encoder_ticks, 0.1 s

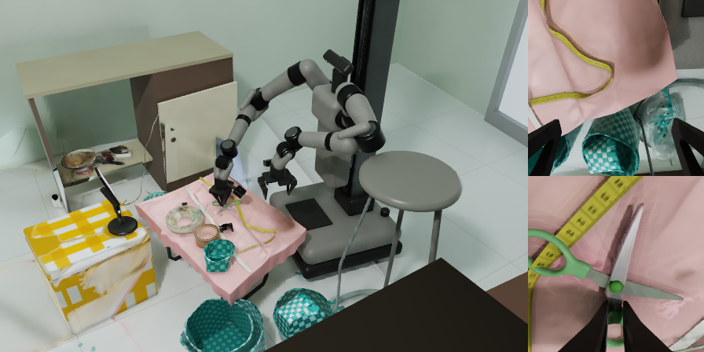R joints -49 26 -68 -83 -33 6 -70, 465 -51 17, 0 0 -100, 73 68 0, 12. L joints -66 73 -77 -142 1 56 -59, 305 171 178, 1 -1 -100, -100 2 -1, 89. Camera 833 1501 1242, -28 -78 -56, -94 34 0
1495,2344,1279,1109,1672,2118,1252,12,1300,2884,1169,433,2058,2683,1375,89

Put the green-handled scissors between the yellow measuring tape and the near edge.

1486,2352,1275,1092,1679,2131,1245,0,1299,2889,1172,438,2057,2674,1370,89
